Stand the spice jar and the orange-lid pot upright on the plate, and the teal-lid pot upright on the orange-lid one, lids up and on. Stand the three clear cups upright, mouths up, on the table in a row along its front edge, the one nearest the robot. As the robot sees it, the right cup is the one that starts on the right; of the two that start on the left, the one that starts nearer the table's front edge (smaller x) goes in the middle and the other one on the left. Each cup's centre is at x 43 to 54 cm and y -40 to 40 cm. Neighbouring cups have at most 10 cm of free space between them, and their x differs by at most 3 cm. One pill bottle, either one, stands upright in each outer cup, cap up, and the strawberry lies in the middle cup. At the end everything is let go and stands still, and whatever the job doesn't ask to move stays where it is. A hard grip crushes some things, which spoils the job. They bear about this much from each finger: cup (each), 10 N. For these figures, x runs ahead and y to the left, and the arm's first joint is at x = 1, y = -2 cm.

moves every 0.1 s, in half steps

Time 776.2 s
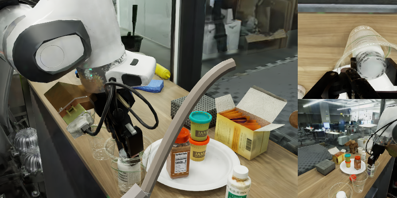C525 R491596394519598511451500587039e412454342

R492500513
R494500508
R495500506
R497500505
R497500505
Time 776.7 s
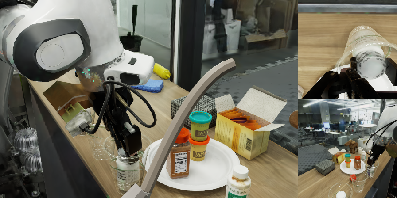C525 R491596395519598511451500587039e412454342

R497500505
R497502503
hold
hold
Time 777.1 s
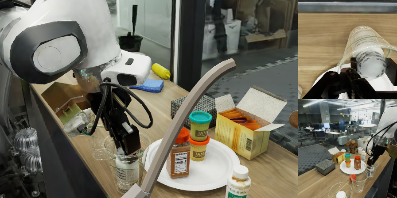C525 R490596396521597512451500587039e412454342

hold
hold
hold
hold
R501500497499500498514
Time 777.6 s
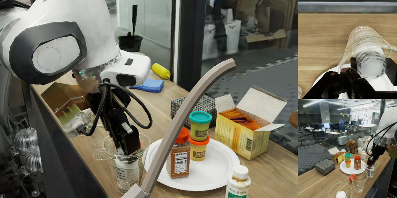C525 R490596396521597512451500587039e412454342

R501498497499500498508
R501500497500500500508
hold
hold
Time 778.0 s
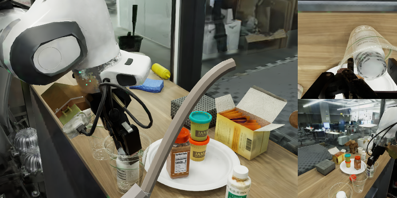C525 R491596395521597512451500587047e412454342

hold
hold
hold
hold
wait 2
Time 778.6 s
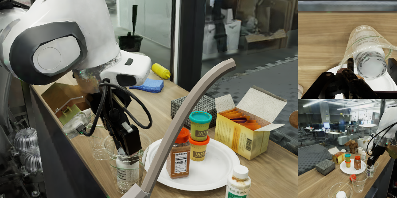C525 R491596395521597512451500587047e412454342

hold
R498480501
R498460501
R499438503496506508500
